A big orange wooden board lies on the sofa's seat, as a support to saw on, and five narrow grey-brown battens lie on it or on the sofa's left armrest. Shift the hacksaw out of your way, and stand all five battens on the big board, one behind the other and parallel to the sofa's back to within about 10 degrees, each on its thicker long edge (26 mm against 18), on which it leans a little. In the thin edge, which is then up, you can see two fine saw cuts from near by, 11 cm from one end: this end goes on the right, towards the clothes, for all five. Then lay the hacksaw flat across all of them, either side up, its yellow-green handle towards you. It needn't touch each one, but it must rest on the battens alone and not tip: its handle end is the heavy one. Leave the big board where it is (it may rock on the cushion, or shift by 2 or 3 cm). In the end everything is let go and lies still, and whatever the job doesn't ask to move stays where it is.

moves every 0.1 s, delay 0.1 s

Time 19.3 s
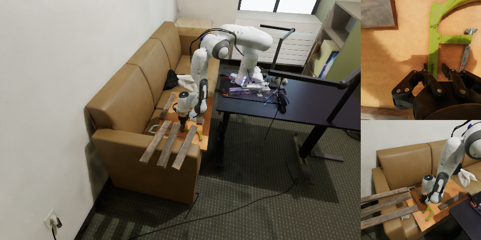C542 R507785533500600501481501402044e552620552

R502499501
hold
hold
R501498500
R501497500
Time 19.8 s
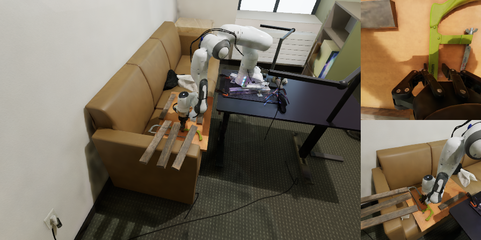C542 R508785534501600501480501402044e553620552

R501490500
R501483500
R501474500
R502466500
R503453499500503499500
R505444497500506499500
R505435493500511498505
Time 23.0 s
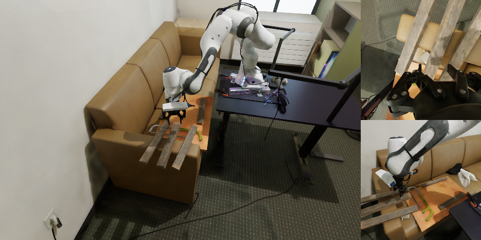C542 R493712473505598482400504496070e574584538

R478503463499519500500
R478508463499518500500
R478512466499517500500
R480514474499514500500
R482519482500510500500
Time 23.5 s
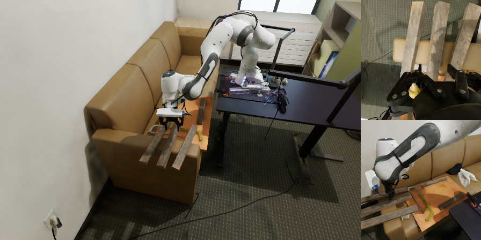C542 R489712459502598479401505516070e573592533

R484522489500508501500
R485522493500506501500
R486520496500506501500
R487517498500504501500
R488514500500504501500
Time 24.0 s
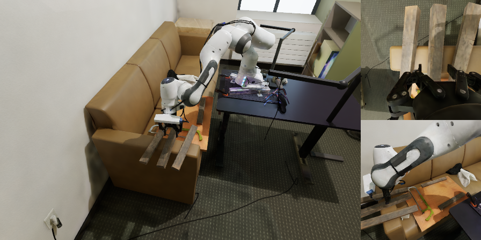C542 R487719454501598479403506523070e572601530

R488513501500503501500
R489512502500503501500
R489512502500503501500
R489510502500503501500
R489508502499503501500
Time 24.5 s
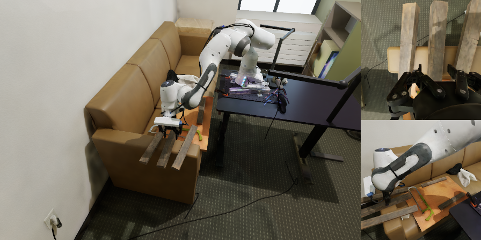C542 R487722453501598479403506523070e572604530

R489505503499503501500
R489504503499503502500
R488503503500503502500
R488503504500503502500
R489503503
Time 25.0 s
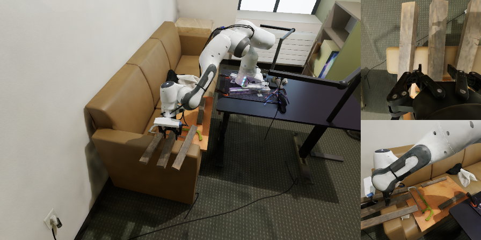C542 R487723453501598479403506524070e571605529

R492503502
R495502501
R498501500
hold
hold
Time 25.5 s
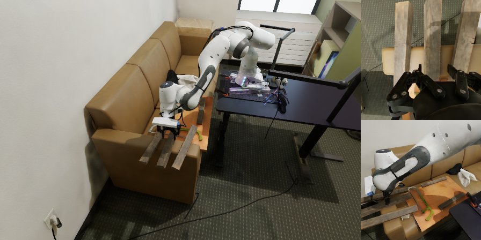C542 R484724454499598479404505526070e571607530

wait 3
R502508500
R502514499
R502518499
R501519498
R501517498
R500514497
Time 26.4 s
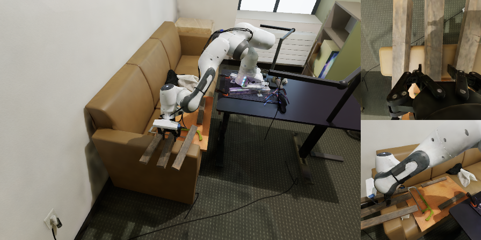C542 R485729455499598480404504526070e570609529

R500511497
R499509497
R499509497
R499507498
R499505498
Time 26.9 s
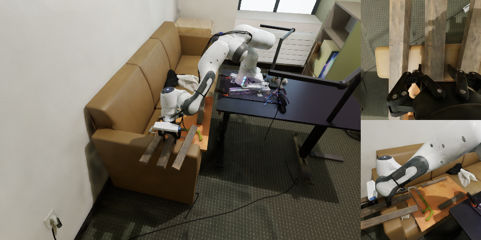C542 R485733454499598480404504526070e570612529

R499504498
R499503498
R499502498
R499501498
hold
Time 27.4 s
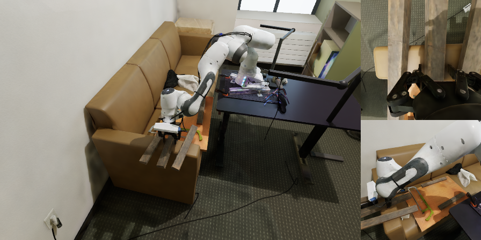C542 R485734454498598480403504526070e570614529

R500501499498500499464
R500501499499500499464
R500501500499500499466
R500500500499500500476
R500500500500500500485
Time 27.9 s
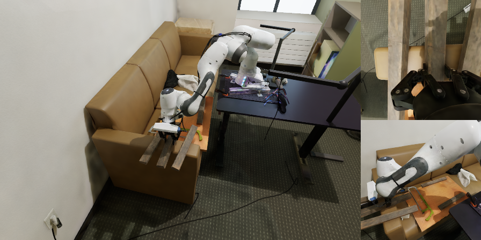C542 R485734454499598479404505526048e569614529

R500500501500499500485
R500500501500499500485
hold
hold
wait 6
R500494500
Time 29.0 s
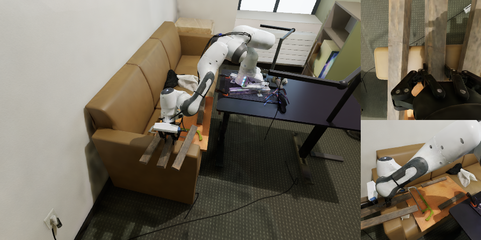C542 R485734454499598479403505526048e569614529

R500488500
R500478501
R500468501
R502457507500499500490
R506449513501497499490
R512452529501494499490
R517459542502491498490
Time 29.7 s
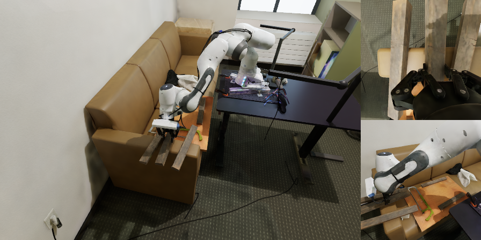C542 R482727454498597477403503523048e569609531

R519468544502491498490
R522477548502490498490
R524483549501489498490
R525486550500488498490
R523486538500491499490
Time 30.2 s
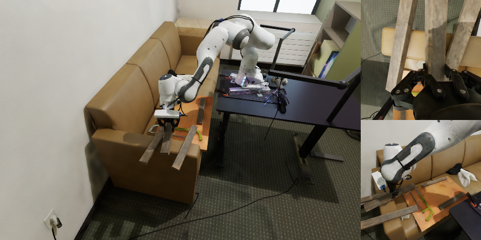C542 R485721469502598479401504510048e570595535

R522484538500491499490
R522483539499490499490
R523483544499488499490
R520484536499491499490
R520484539499491499490
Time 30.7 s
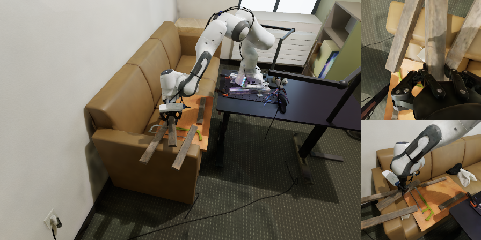C542 R488721482505598480400504497048e569588540

R520484540499490500490
R521484544499488500490
R519484535500491500490
R519484537500491500490
R519484539500489500490
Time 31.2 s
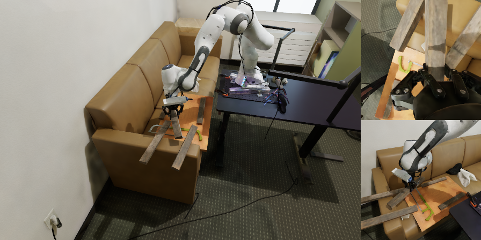C542 R492721499508598481402505482048e568581547

R521484545500488500490
R518485537500490500490
R518484539500490500490
R518484541500489500490
R519485546500488500490
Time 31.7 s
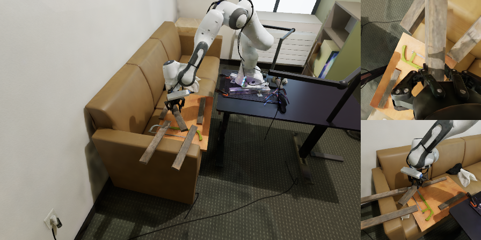C542 R495721512511598482405505469048e568576553

R517485537501490501490
R517485538501490501490
R518486539501489501490
R519486544500487500490
R516486536500490500490
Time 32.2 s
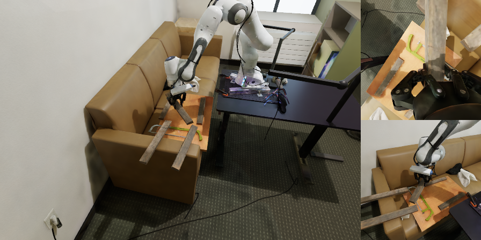C542 R499721527514598484410505456048e569572558

R516486539500490500490
R516486540501489501490
R518487544501488501490
R516487535501491501490
R516487538501490501490
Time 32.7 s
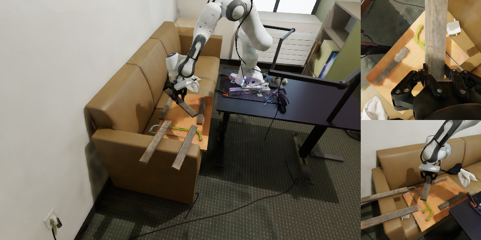C542 R502721542516598486418505444048e569569564

R516487541501489501490
R517488546501487501490
R515488538501490501490
R515488540501490501490
R515488542501489501490
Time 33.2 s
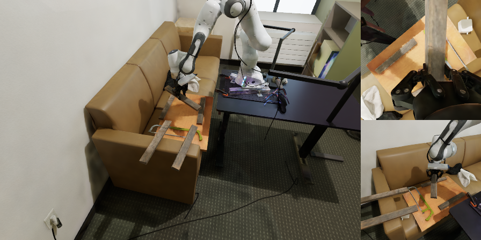C542 R506721556517598488426505433048e569567570

R516488547501488501490
R514488539501491500490
R514487541501490500490
R514488542502489501490
R515488547502487501490
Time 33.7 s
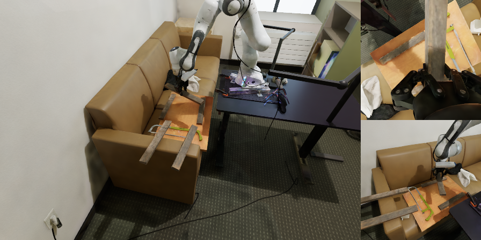C542 R509722570519598490436505423048e569565575

R514488537501490501490
R514488539501490501490
R514488541501489501490
R515489547502488501490
R514489537501491501490
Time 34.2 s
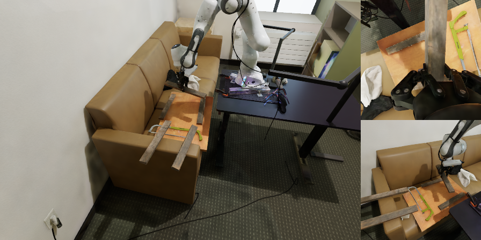C542 R512722584520598493448505415048e569564580

R514494537501491501490
R513500537501490501490
R511500530502492501490
R510512525502494501490
R508524519502495500490
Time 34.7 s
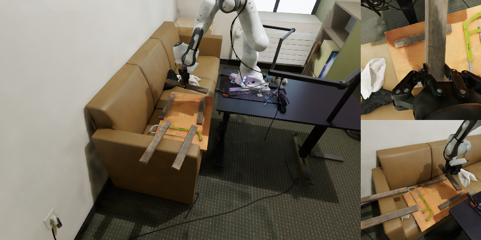C542 R515724597520598495458504409048e568565585

R506536512502497500490
R504544507
R500535503
R496537502
R494538501
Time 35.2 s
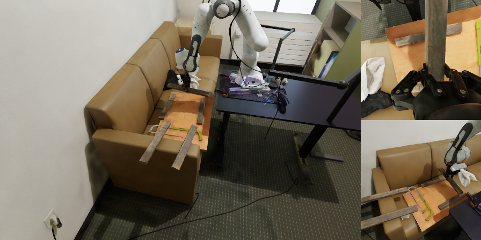C542 R519737601521598498462506408048e561573586

R493529501
R494534501
R495537502
R495530501
R495534502
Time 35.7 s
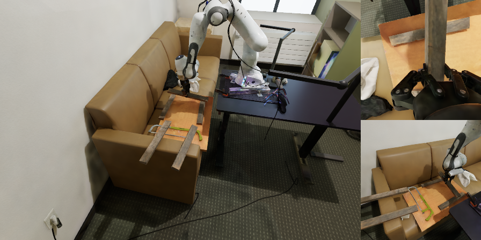C542 R518749601521598498463506407048e554582587

R495538502
R494530501
R495532501
R495531501
R495529502
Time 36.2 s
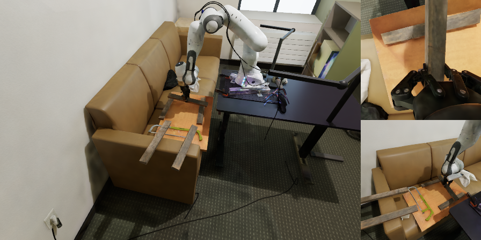C542 R519763600521598498463506407048e549595588

R495526502
R495522502
R495518502
R495514502
R495508502
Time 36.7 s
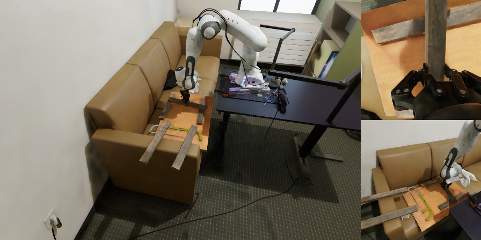C542 R518773601521598498463506407048e546604589

R495506502
R496505501
R496505501
R497503501
R497503502
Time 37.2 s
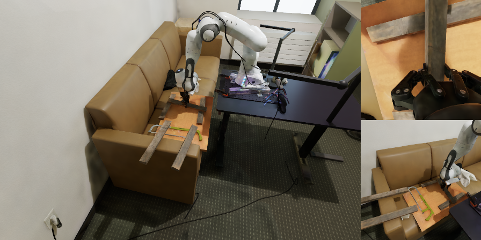C542 R518777600521598498463506407048e545608589

R498503502
R498501502
R498500502
R497498502
R498497502
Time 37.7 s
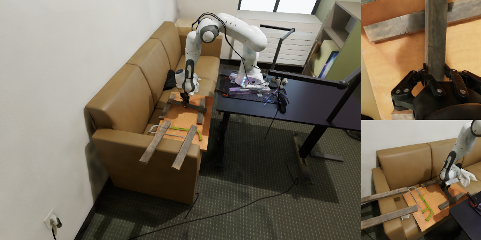C542 R518778601520598498463506407048e545609589

R498497501
R498497501
R498497501
R499497501
R500497501
R500497501
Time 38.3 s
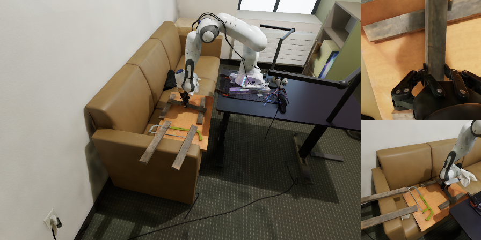C542 R517778601520598498461505408048e545609589

R500498500
R500498500
R500498500
R500498500
R500498500
R501498500
R501498500
R501498500
R502499500
R502499500
R503499500
R502499500
R502499500
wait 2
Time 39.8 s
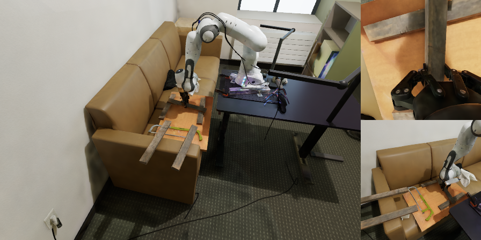C542 R517778601520598497461505408048e545609589

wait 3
R500500500500500500514
R500500500500500500514
R500500500500500500514
R500501500500500500507
R502502500
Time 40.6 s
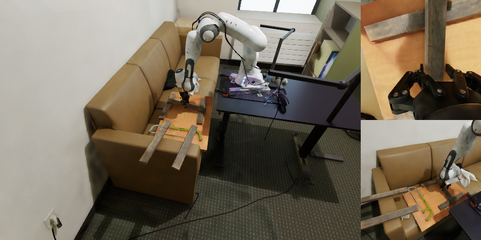C542 R517777601519598497461505408062e545608589

R502503500
R502503500
R500503500
R500503500
R499503500
R499503500
R499496500502500499500
R499490499505500498500
R499483498510500496500
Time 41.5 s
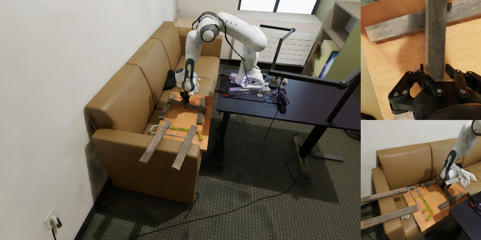C542 R517777601520598498462506408062e545608588

R498476497514500494500
R497475493519501492500
R496476490522501492500
R495482490525501491500
R494489491527501491500
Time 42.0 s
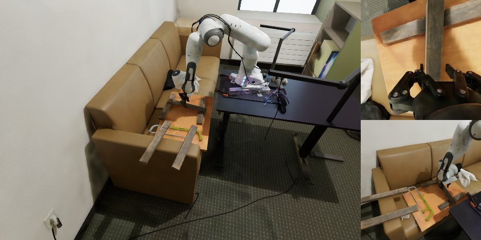C542 R518772599527596512463521409062e547606573

R492495495528500491500
R489500499529500491500
R488504503530499492500
R486506505530498494500
R485509506531496496500
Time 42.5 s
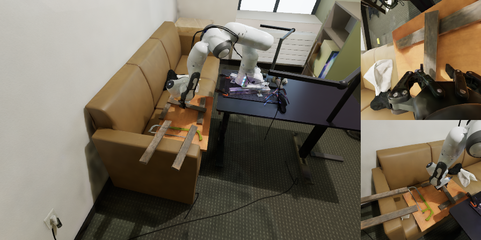C542 R518767593541582540468553422062e555614549

R485511506531494498500
R485513506531491500494
R485515506531489502494
R485516507528489503493
R485517508525489503500e514559500
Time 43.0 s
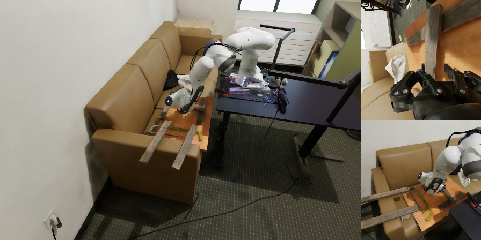C542 R518770592542565563476575438056e560630540

R486517511520491503500e507548508
R487516514515493503500
R491514516510496503500
R493510516506498502500
R494505513505499502500e491507515
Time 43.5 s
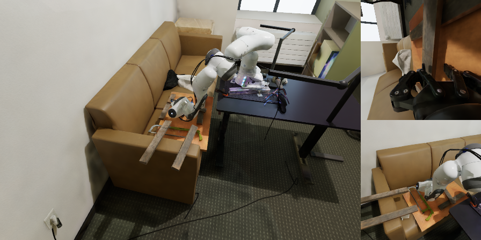C542 R517777595535551579481586453053e564645539

R493501511504499503500e489501515
R495500509503500503500
R497499508502500503500
R497498505501500503500
R498498505
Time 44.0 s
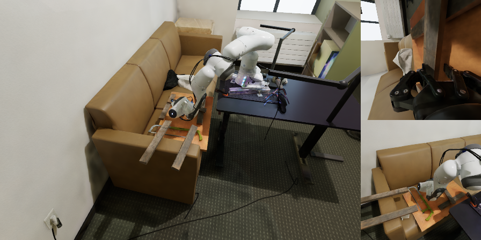C542 R518778600534549580482587455053e562646543

R499498506501500503500e490490509
R498498505501499503500e491490509
R498498503
R498498501
R498498500500500503500
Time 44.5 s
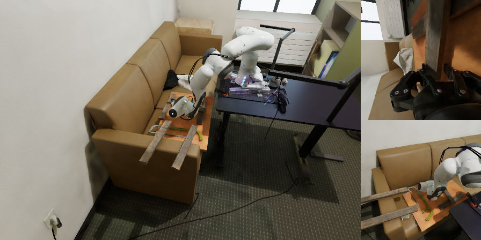C542 R518778601534548581482588455053e561645544

R497498499501500503500
R497498499501500503500
R497498499
R498498500
R499498501
